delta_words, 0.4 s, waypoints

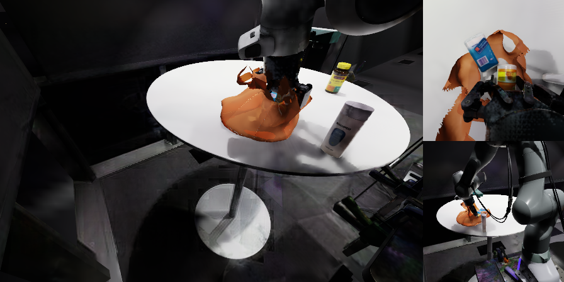R 188 214 411, 27 94 20, 59 1 -81, 65. Camera 253, 2 62 78, 100 -4 0

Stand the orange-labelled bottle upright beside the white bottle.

R right 3 down 13 near 7 cw 1 close 51
